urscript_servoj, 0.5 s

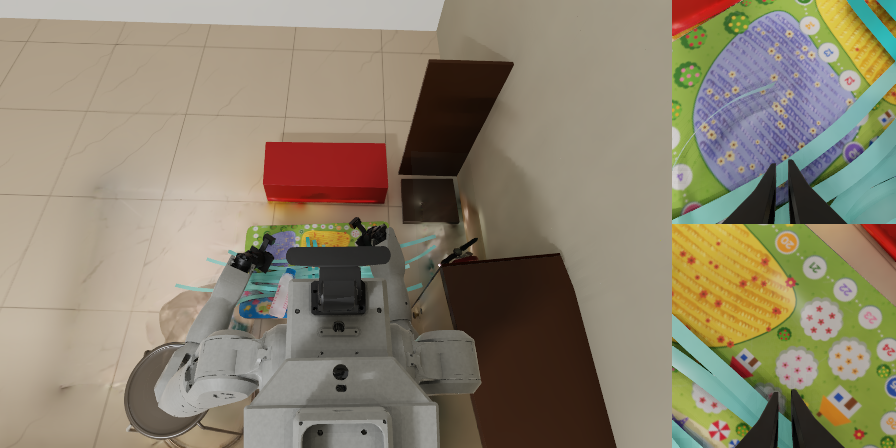R joints -2 0 4 86 54 -43 62, 553 -114 50, 29 30 -91, 70 -71 -1, 8. L joints -8 33 -16 -95 10 40 24, 494 258 48, 47 -32 -82, -56 -83 1, 8. Camera -106 16 1485, 46 -2 -89, -1 -100 1
servoj([-0.0427, 0.0077, 0.0725, 1.4942, 0.9434, -0.7535, 1.0854]) # right
rq_move(231) # right
servoj([-0.1386, 0.5835, -0.2725, -1.6535, 0.1715, 0.6977, 0.4168]) # left
rq_move(232) # left

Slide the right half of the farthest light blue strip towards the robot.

servoj([-0.0046, 0.0292, 0.0600, 1.6627, 0.9580, -0.7741, 1.1530]) # right
rq_move(0) # right
servoj([-0.2341, 0.6258, -0.1653, -1.8139, 0.2223, 0.6979, 0.4196]) # left
rq_move(1) # left
